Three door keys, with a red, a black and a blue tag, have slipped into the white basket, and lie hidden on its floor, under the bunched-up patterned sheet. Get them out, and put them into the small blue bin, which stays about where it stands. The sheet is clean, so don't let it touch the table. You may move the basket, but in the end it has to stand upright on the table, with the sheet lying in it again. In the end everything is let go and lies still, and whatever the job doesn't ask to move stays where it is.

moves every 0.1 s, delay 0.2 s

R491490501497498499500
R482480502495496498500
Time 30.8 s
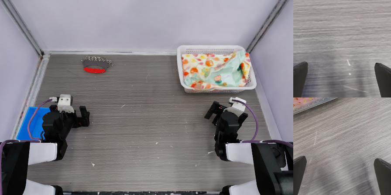C561 R590701346537535586592502460089 L427704345507540591600495495090

R468460505491493496488
R457440510490491494488
R451435511485491493483
R451445505479491491491
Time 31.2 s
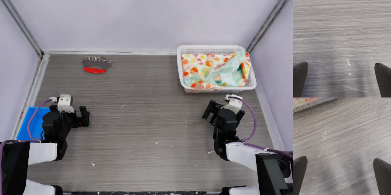C561 R584695346532539586594499465083 L427704345507540591600495495090

R452464507473492489485
R452476510471492487490
R452490522470491487485
R452498529472491487491
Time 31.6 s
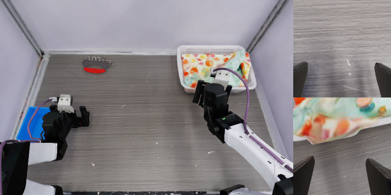C561 R565672355522545586597492479065 L427704345507540591600495495090

R458503537475491487486
R460506541477490488491
R470510539482492491493
R478512535486493493500
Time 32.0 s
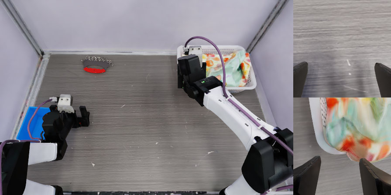C561 R548669369520562576597479492049 L427704345507540591600495495090

R488515530491496495500
R493515533494497496500
R497513533497498498500
R499512533498498498500
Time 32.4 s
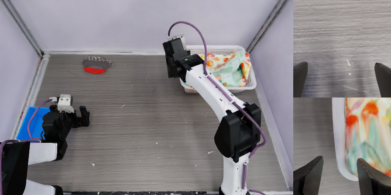C561 R540674383519570569596473500046 L427704345507540591600495495090

R503506521
R503499511
R502495502
R501492501
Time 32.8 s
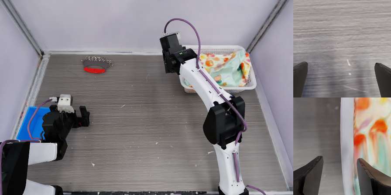C561 R539680392520571567596472502046 L427704345507540591600495495090

R500491502
R500491502
R500491502
R500494502
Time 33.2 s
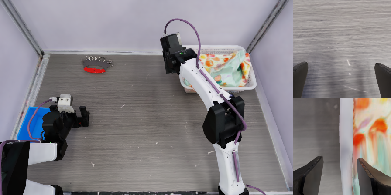C561 R539680391520572567596471503046 L427704345507540591600495495090

R500498500
hold
hold
R505509503
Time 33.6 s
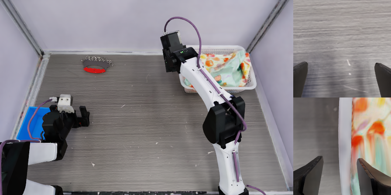C561 R539678392519571568596471503046 L427704345507540591600495495090

R511519507
R514528511
R517535514
R513533517
R508534518
R502530514501500501460
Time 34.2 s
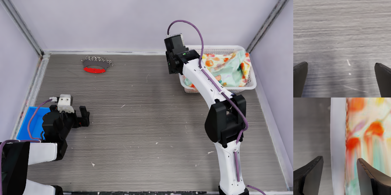C561 R544684394520572567595470503046 L427704345507540591600495495090

R499524508501500501460
R498515505501500501467
R498511503501500501491
R498511503501500501491
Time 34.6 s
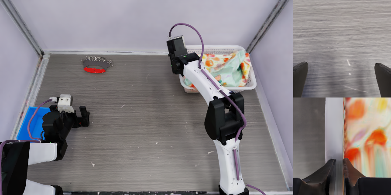C561 R546689397520571567596471502010 L427704345507540591600495495090

R498511503501500501491
R498511503
R498511502
R498510501
R499511500
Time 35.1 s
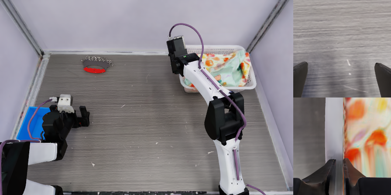C561 R546689398520570568596471502011 L427704345507540591600495495090

R499510499
R499511499
R499511499
R499511499
R493505497498499501491
R488500496498498501491
R477500491498496501491
R467500486498495500491
R452500476498491500491
R438500468498488500491
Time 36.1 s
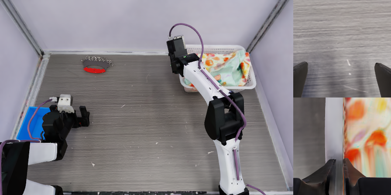C561 R545689398521570569596471501011 L427704345507540591600495495090

R431500459498484501491
R430500452497482502491
R433500447497481502491
R437500446496480503491
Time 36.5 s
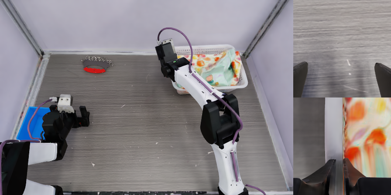C561 R533689392516568571594468509011 L427704345507540591600495495090

R442499444496479503491
R445499441496477503491
R449499438496475503491
R451498435496474503491
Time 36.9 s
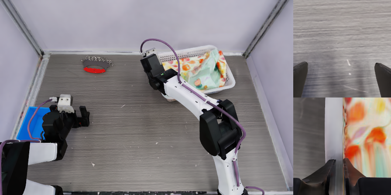C561 R517689379505569573591468524011 L427704345507540591600495495090

R454498432496472503491
R457498431497471503491
R463498428497469502491
R468498427497468502491
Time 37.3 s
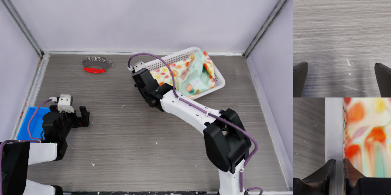C561 R507689363490569571585468543011 L427704345507540591600495495090

R474498426496467502491
R479497426497466502491
R485497426497465502491
R490497425497464502491
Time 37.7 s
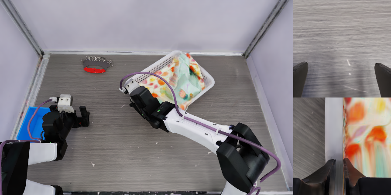C561 R501689344472570566571469563011 L427704345507540591600495495090

R495496425497464502491
R500496426497463502491
R505496427497462502491
R509495428498461502491
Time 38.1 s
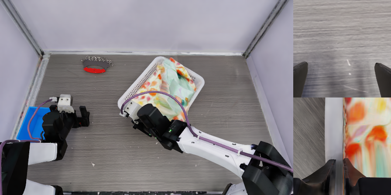C561 R501690325455571554550470581011 L427704345507540591600495495090

R514495430498461501491
R517495432498461501491
R518495439498464501491
R517495445499466502491
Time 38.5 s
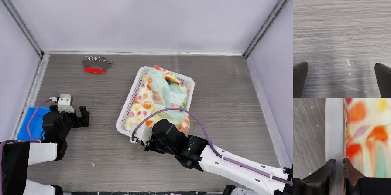C561 R507690307441572537524471593011 L427704345507540591600495495090

R515494453499470502491
R513494460499473502491
R509494469499478502491
R506494475499481503491
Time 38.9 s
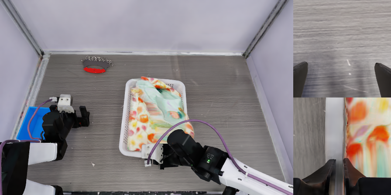C561 R514690293434572520499473596011 L427704345507540591600495495090

R501494481499485503491
R498494485499488504491
R496494488499491504491
R495493489499492504491
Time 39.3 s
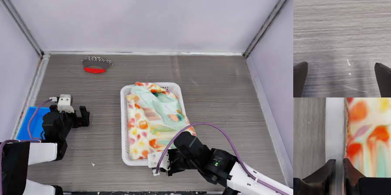C561 R518690289433573512488473596011 L427704345507540591600495495090

R495493489499492504491
R495493490499493504491
R495493491499493504491
R494494493500495504491
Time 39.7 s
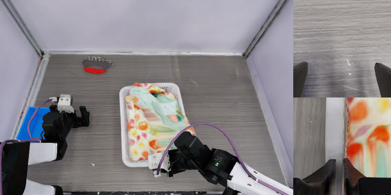C561 R518690288433573510486474595011 L427704345507540591600495495090

R494495496500497503491
R495495499501498503491
R495496500
R496496501
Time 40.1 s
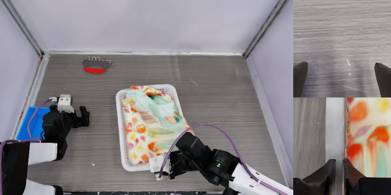C561 R518689286431572506482475595011 L427704345507540591600495495090

R496497501
R497497502
R497497502
R497498503
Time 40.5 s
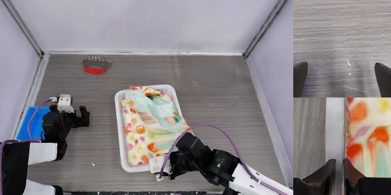C561 R517689285431572505481475595011 L427704345507540591600495495090

R498498503
R498498503
R498498503
R499498503
R499498503
R499499503
R500499502
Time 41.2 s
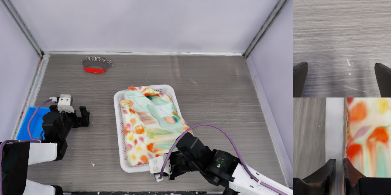C561 R517688285430571505481474595011 L427704345507540591600495495090

R500500502
hold
hold
hold
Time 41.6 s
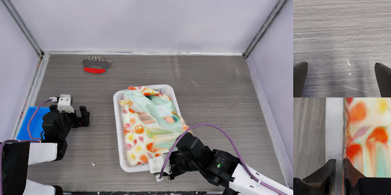C561 R516688285429571506481474595011 L427704345507540591600495495090

R502501501
R502501501500501499531
R502501501500501499531
R502501501499501499528
R507507498497501496500
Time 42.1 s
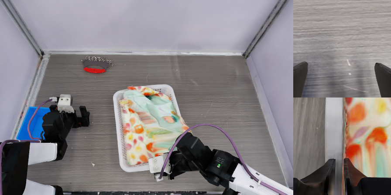C561 R515687286428569507482472594025 L427704345507540591600495495090

R509512495495501494500
R510512495495501493500
R509512494495501493500
R510497495496501494500
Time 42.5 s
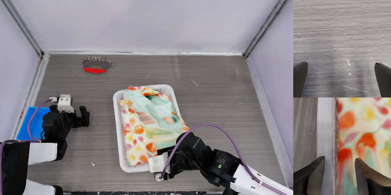C561 R514685287426567508482469593040 L427704345507540591600495495090

R508479496498501497500
R503465508498509498500
R498459518498517498500
R494468534495529496505
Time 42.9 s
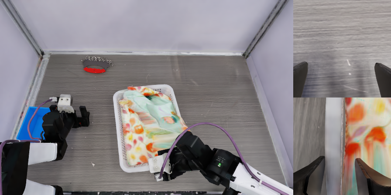C561 R516685285430571505481474595040 L427704345507540591600495495090

R492481545492539493505
R491490552491546492507
R491491555491549493500
R491491556493551494506
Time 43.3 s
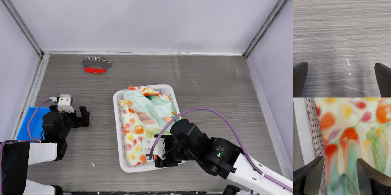C561 R512674295434573518501477597045 L427704345507540591600495495090

R490491557494551495500
R491497556494552495506
R493501556494552494500
R495507555494553494506
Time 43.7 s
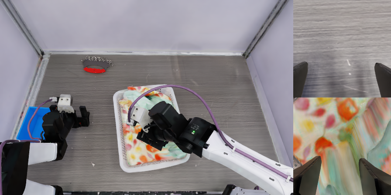C561 R507673311452580536540484590051 L427704345507540591600495495090

R497510554495553493500
R500514553495554493506
R501516552495553492500
R504515545496549492500
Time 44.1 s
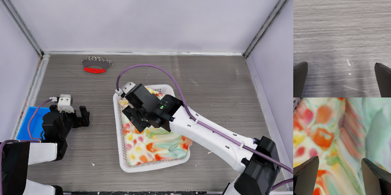C561 R500676327475585546574487565057 L427704345507540591600495495090

R507513539496545492500
R515508520497532492500
R518501507499521493500
R522498496500512493500
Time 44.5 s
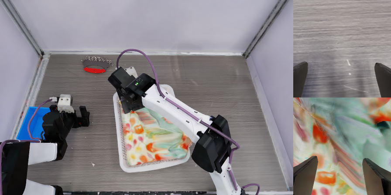C561 R494682343497589546594487531060 L427704345507540591600495495090

R517494498502508495500
R513493502503506496500
R511492503504505496500
R509492503503504497500
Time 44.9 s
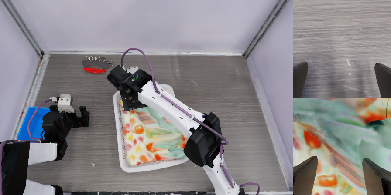C561 R497683343505590543597484521060 L427704345507540591600495495090

R506493503503502498500
R503493503
R500495502
R499496501
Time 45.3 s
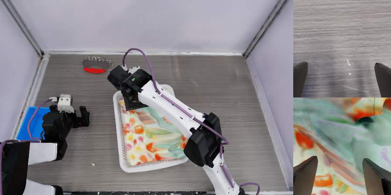C561 R499683343510589544597480517060 L427704345507540591600495495090

R499496500
R499497500
R499498500
R499498500
